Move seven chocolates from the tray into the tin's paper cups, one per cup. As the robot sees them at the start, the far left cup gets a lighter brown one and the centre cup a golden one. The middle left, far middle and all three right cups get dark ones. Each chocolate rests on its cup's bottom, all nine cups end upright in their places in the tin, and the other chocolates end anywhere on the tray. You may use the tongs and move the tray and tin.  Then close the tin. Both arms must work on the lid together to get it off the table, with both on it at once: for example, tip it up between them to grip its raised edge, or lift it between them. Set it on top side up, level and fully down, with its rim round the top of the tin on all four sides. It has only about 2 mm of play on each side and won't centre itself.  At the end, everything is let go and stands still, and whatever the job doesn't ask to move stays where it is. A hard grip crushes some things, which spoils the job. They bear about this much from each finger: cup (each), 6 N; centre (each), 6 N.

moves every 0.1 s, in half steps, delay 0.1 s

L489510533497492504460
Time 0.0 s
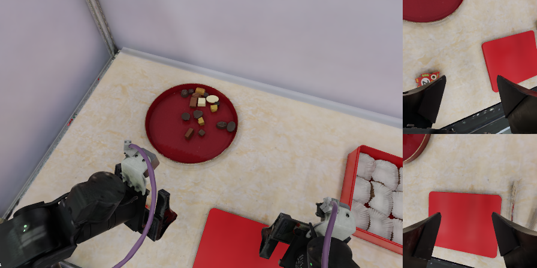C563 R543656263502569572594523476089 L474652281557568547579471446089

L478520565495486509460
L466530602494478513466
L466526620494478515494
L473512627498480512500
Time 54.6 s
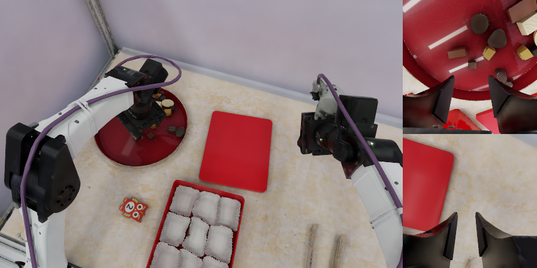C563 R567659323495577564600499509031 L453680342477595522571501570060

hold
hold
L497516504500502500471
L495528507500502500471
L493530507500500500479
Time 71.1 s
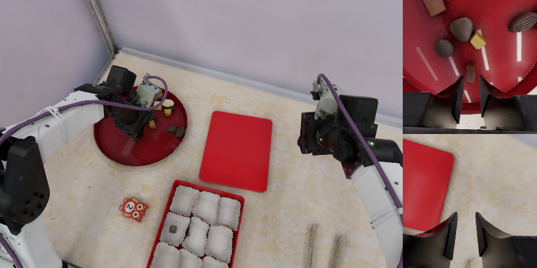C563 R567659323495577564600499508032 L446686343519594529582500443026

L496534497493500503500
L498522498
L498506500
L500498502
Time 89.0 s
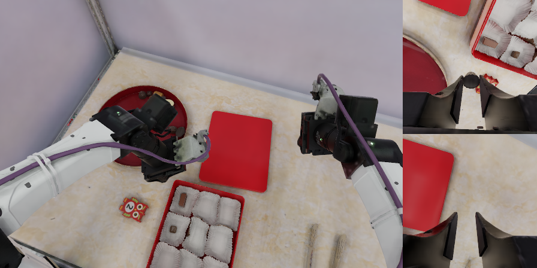C563 R567659323495577564600499508032 L474669299537593496513491401028

L546478436500508484490
L546476436501508482490
L548476436501508482490
L552480423501510482490
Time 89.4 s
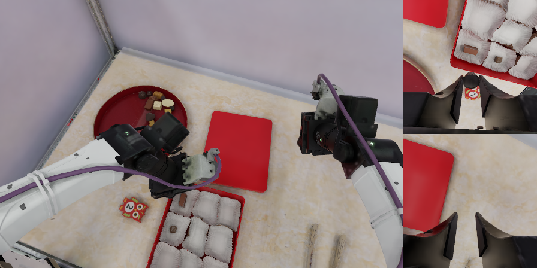C563 R567659323495577564600499508032 L480669289538592493507490401028

L546478434500508484490
L544478436501506482490
L546478436501506482490
L550480425500508484490
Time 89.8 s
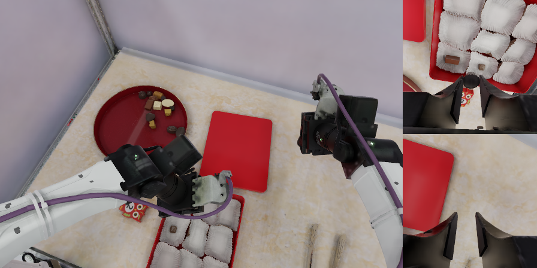C563 R567659323495577564600499508032 L486669278540591490501489401028

L544478436500508484490
L543478440500506484490
L541480442500504484490
L549480431500506484490
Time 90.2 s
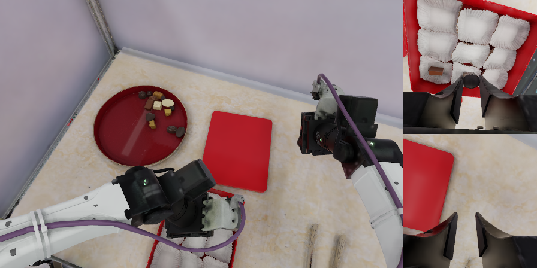C563 R567659323495577564600499508032 L492668266541590486495487401028

L543480442502506486490
L543480444502506486490
L543480444502504486490
L549482433502506484490
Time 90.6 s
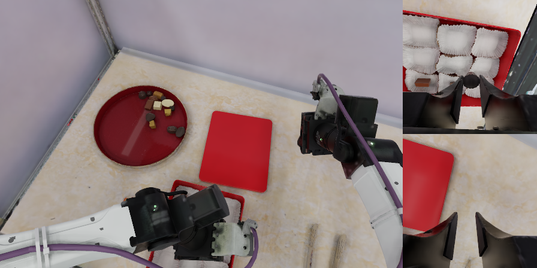C563 R567659323495577564600499508032 L497668255542589483489486402028

L545482444502506486490
L539510459500506486490
L532540475500504486490
L529546484500504488490
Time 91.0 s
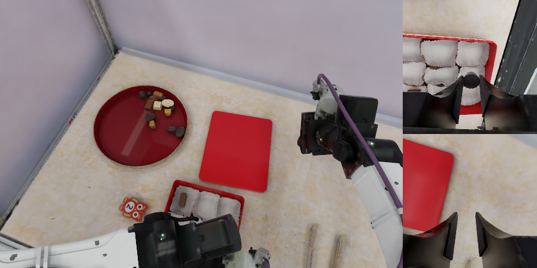C563 R567659323495577564600499508032 L501668246544588480483487402028

L522558487500504490490
L525552494500504488490
L525536498500502486490
L523534497500502488490
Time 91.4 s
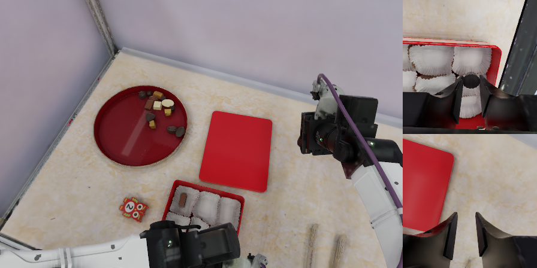C563 R567659323495577564600499508032 L502678244543588479482486403028

L523528497500502488490
L521528495500502488490
L517522494500502490490
L515518494500502490490
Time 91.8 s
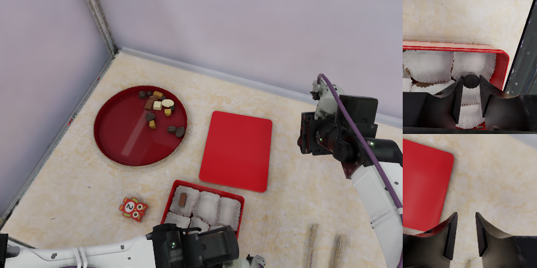C563 R567659323495577564600499508032 L502684244544587479481487403028

L517512496500500490490
L515514496499500492490
L513516496499500492490
L511518496499500494490
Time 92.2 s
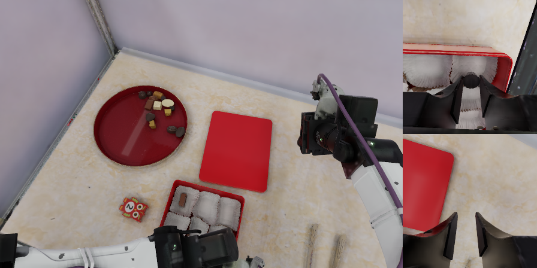C563 R567659323495577564600499508032 L503686244545587479481487403028

L511518496501500494490
L512512498501502494490
L512506498501502492490
L510502501501500492490
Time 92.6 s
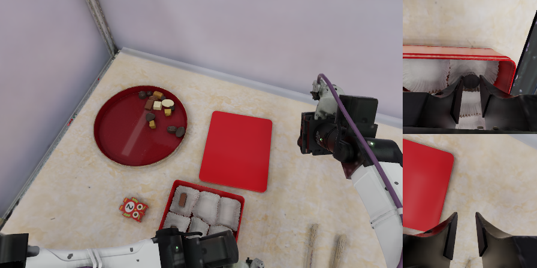C563 R567659323495577564600499508032 L503688243545587479481487403028

L508500501501500492490
L508500501501500494490
L508498501501500494490
L508496501501500494490
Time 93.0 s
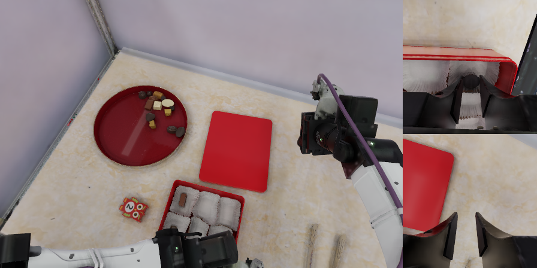C563 R567659323495577564600499508032 L504689243546586479481487403028

L506496501
L504496501
L502496500
hold
